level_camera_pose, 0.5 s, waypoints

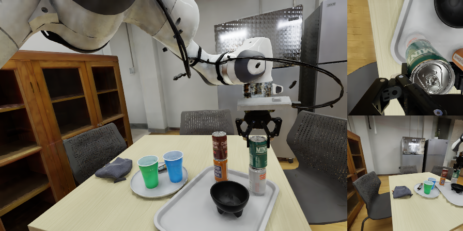R 261 272 557, 0 100 -1, -94 0 35, 59. Camera 464, -3 23 97, 99 12 0
R565568389500600499406500535059

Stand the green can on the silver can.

R565568390500600500407500536018
